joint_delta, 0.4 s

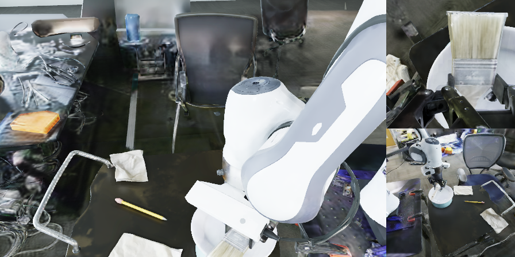R joints 77 21 -50 -157 63 160 90, 339 85 104, -3 3 -100, 83 -55 -4, 52. Camera 406 464 633, 7 -82 -57, -100 -8 0

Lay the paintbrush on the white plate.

R466536543519554519465460
